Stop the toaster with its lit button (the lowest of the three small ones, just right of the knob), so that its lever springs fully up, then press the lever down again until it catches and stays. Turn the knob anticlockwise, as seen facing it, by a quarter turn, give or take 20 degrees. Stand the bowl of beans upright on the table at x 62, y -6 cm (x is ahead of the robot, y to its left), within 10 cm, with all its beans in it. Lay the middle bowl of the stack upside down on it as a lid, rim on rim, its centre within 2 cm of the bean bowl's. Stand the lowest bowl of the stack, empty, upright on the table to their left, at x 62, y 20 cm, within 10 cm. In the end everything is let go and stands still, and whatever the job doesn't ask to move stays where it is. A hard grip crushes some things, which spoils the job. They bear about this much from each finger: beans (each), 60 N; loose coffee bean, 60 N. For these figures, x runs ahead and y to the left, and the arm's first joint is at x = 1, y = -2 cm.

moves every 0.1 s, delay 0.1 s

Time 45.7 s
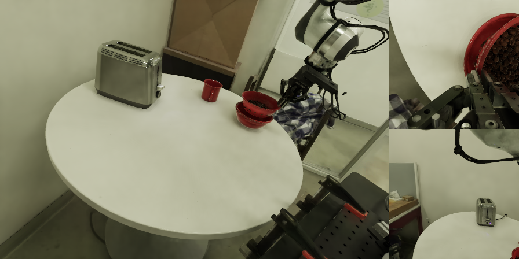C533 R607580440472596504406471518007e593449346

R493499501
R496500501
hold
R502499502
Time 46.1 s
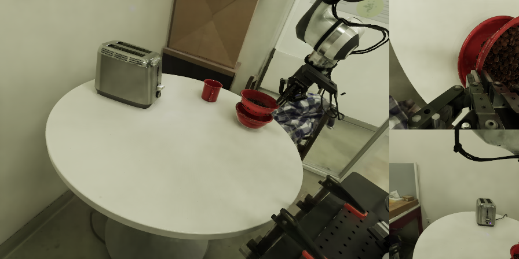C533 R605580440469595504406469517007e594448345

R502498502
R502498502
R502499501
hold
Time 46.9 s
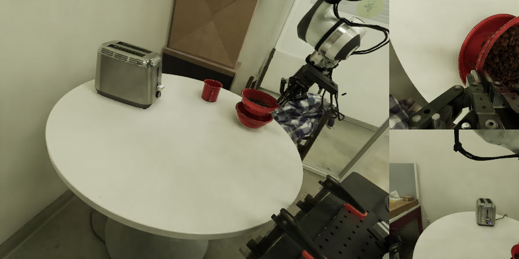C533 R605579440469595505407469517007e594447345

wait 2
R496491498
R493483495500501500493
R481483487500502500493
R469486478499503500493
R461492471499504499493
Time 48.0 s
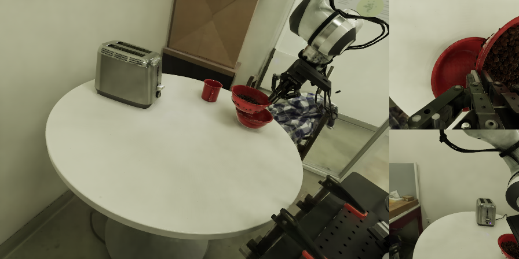C533 R590576431468595507407467519007e589439338

R462497469499506499494
R462497470499506499494
R461497470499506499493
R461497470499507499493
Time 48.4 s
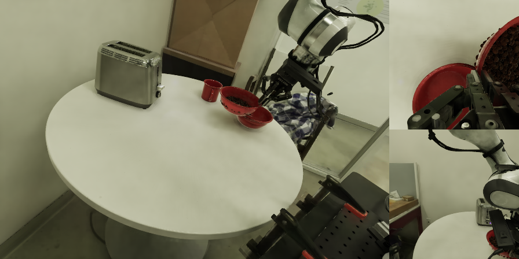C533 R578576422469595507408468522007e585435332

R461497471499507499494
R461497471500507499493
R462497472500506499494
R462498472500506499493e493491484
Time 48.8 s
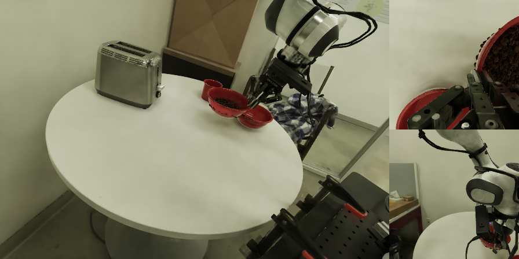C533 R566576414470595508409468525007e582432327

R462499473499506499494e492492485
R462499474499506500494
R464506476499506500494
R465513477500506500493
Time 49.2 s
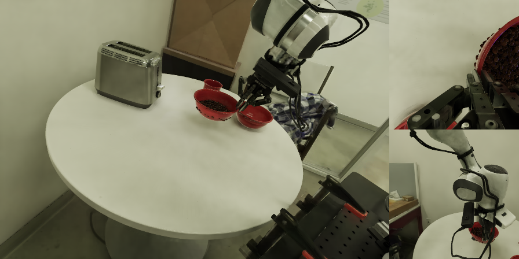C533 R554577405470595509409469528007e579430323

R474514483500506499494
R481523489500505499494
R487529495500504499493
R491534499500503499494
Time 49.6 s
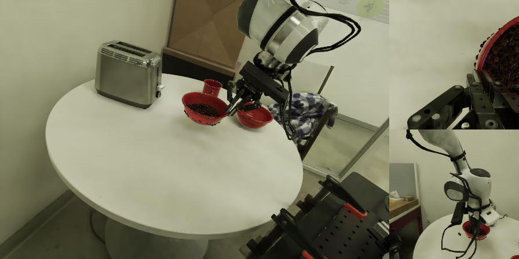C533 R545580398469595510411468531007e576430322

R494535503
R495532509
R496528513
R497522515
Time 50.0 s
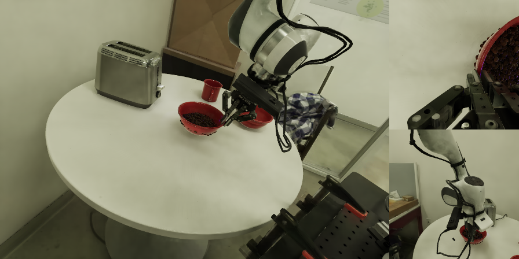C533 R544587394471595510411469533007e574434324

R497519515
R497517514
R496517514
R496515513
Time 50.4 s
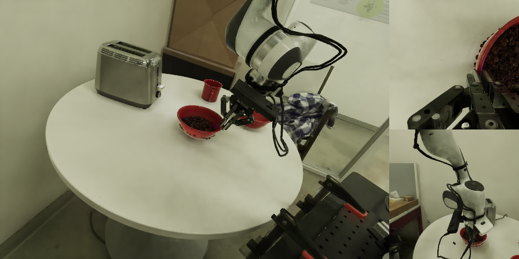C533 R544591394471595510411469533007e572437327

R496516513
R497517512
R497515512
R498513512
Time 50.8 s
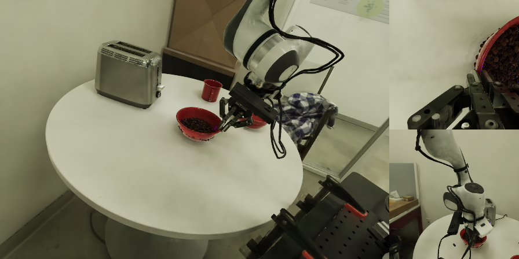C533 R544593394471595510411469533007e572438328

R497510512
R497508512
R497508512
R497508512
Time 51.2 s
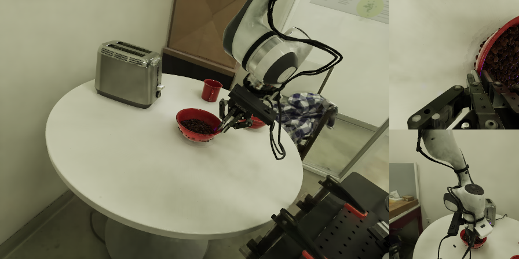C533 R544594395471595510411469533007e572439329

R498508510
R499507507
R500504504
R500501502
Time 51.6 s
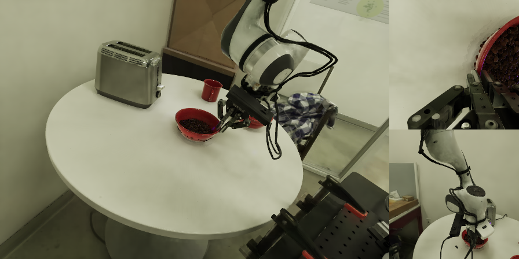C533 R543596397470595511411469533007e571441330

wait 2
R501500498
R501500498
R501500498
R501500498
R501500498
R501500498
R501500498
R501500498
R501500498
R501500498
R501500498
R501500498
R501500498
R501500498499501499524
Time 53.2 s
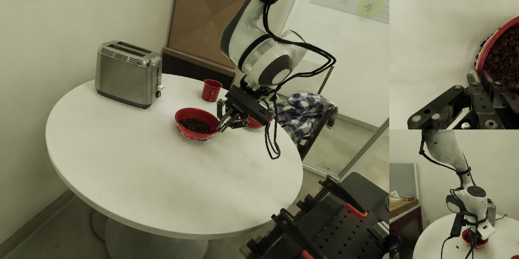C533 R543596398470595511411468533007e571442330

R501500498499501499524
R501499498499501499521
R500499499500500500512
hold
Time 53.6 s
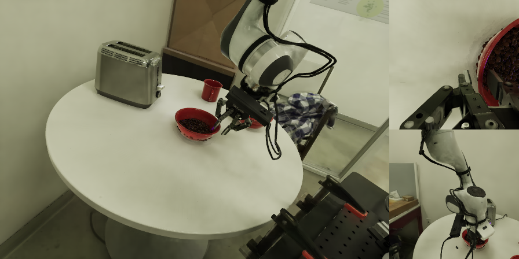C533 R543596397471595511411469533029e570442330

R499498501
R499498501
R499498501
R499498501
R499498501
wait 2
R504486499
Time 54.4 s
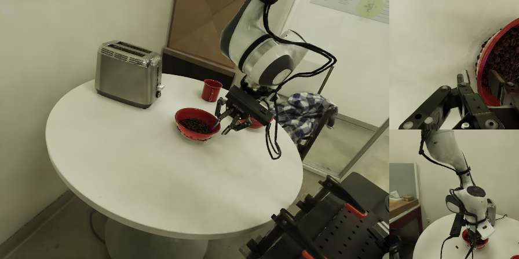C533 R543596398471595511411469533031e571441330

R509473497
R517464499499499499500
R523460501499498498500
R529469507498496497500
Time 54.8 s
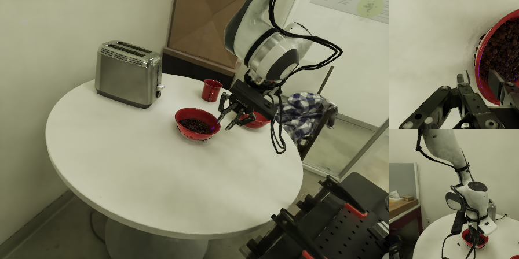C533 R546590400473595512410470532031e572438328

R533480513497494497500
R530490513497494497500
R531498517497494496500
R531501522497493495500
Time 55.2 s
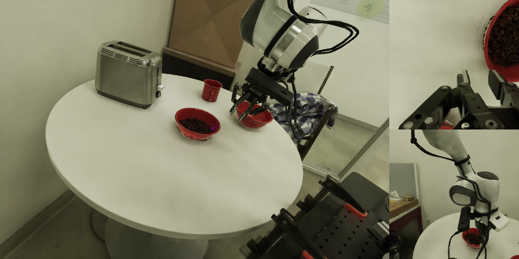C533 R556583404476597510407474528031e576433325

R532502528497492495500
R522503524498494496500
R524506527498494496500
R526509530497493495500
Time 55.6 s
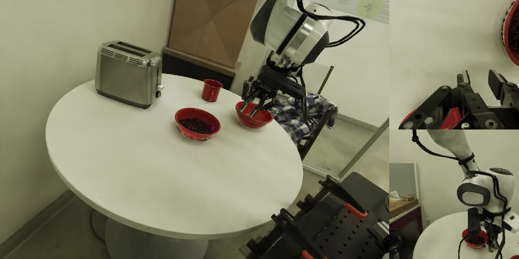C533 R565581410481598508405480522031e578433326

R532510534497492494500
R525510530497494496500
R527510531497493495500
R529509532497492495500
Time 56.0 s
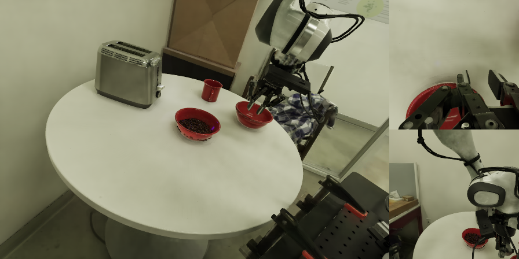C533 R573581417486599505402485516031e578436329

R533509536498491494500
R526509530498493496500
R528509531498492496500
R530509532497490495500
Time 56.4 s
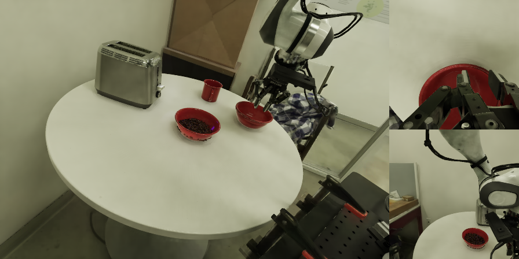C533 R582580424491600504401491512031e578439333

R535509536497489494500
R527509529497491496500e507523522
R529510530497490495500e509524523
R531510531497490495500
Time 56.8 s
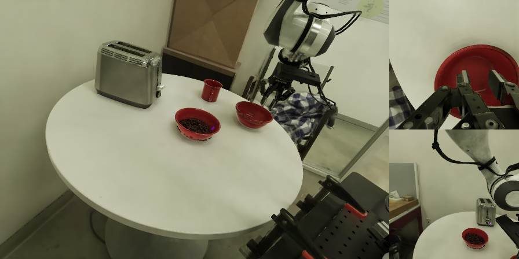C533 R592580433498600503400498505031e580444338

R532510534497489495500
R533514535497489495500
R532518533497490495500
R523519526497491497500
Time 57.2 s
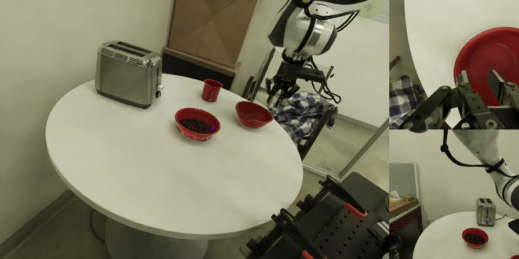C533 R600580440503600502400503498031e582448341

R516526519497493498500
R510529514497494499500
R506528510497495499500
R503527508497496500500
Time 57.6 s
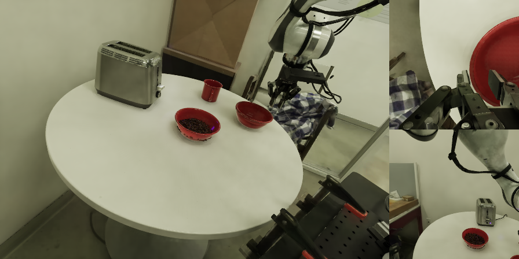C533 R606585444506600501400506494031e583454346

R501525507498496501500
R500523506498496502500
R500521506499497502500
R500521506499497503500
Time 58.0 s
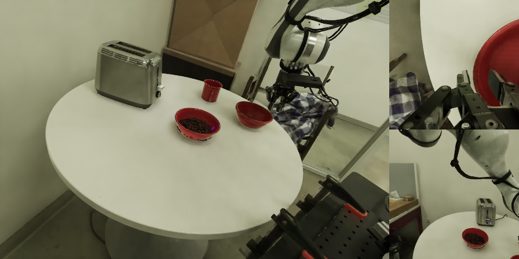C533 R606589444508600500401508494031e582457347

R500521507499497503500
R499518507500497503500
R499518508500497503500
R499518508500497503500
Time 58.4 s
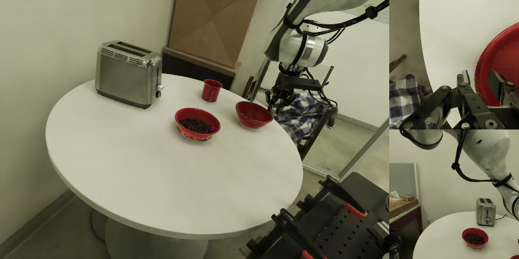C533 R606591444508600500401508493031e583459348

R498516508500497503500
R499515507500497503500
R498513507500497503500
R498512507500497503500
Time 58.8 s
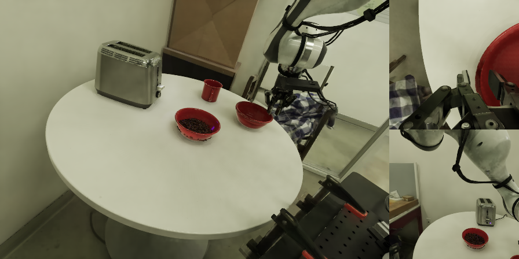C533 R607592444508600499401508493031e583460349

R498512507500497503500
R498512507500497503500
R499511506
R500508504
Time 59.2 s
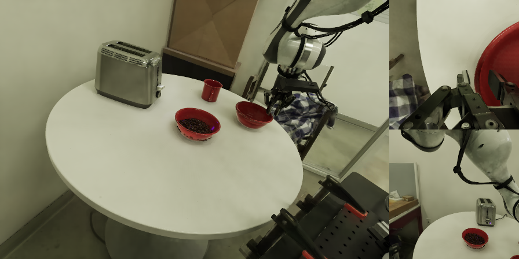C533 R606594445506600499401506491031e584461349

R500504503
hold
R498498500
R498497498
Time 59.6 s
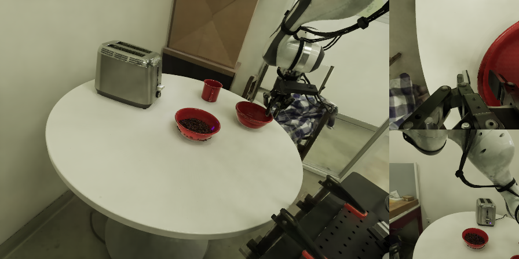C533 R606596446505600500401505490031e584463350

R499498497
R500498497
R500498497
R500498497
R500498497
R500498497
R500498497
R500498497
R500498497
R500498497
R500498498
R500498498
R500499498
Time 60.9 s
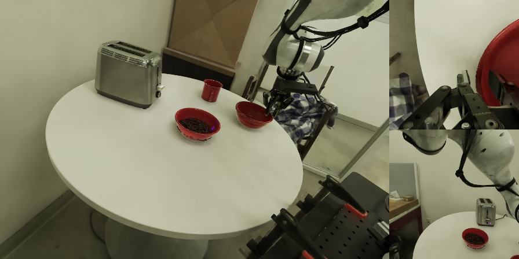C533 R606596446505600500401505490031e584463350

R500499498
hold
R500500499500501499470
R500500500501501499470
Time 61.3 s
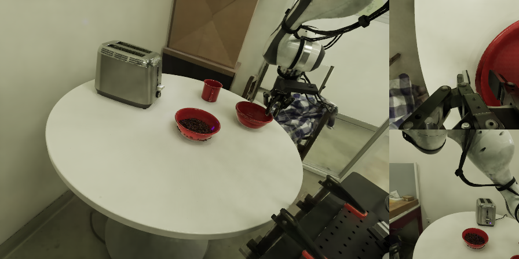C533 R606595446505600499401505490029e584462350

R501500500501501499474
R501500501501501499484
R501500501501501499490
R502500501501500499490
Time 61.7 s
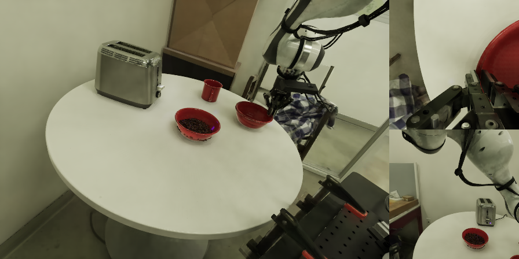C533 R606595445505600499401505491010e584462350

R502493501501500500490
R502485502
R501478501500500508490
R499473501499500516490
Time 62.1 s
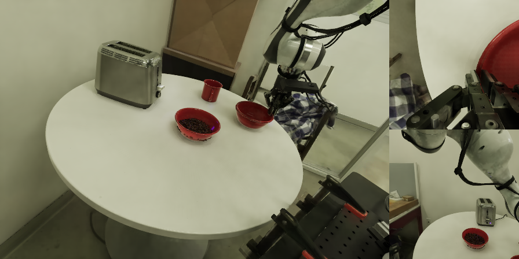C533 R606593446505600500401505491010e585461350

R498470499498499523491
R498469500497498528492
R498470501498498528492
R496472503499497526493
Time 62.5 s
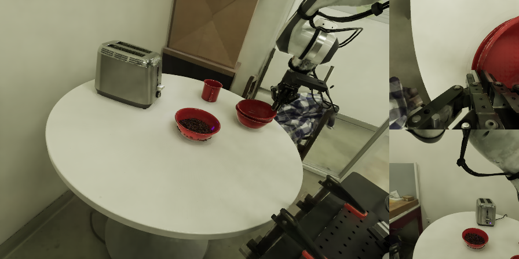C533 R607587444488599498401487494008e592456349

R493479506500497519493
R491486508501497512493
R490492509501497507493
R489495508501497505493
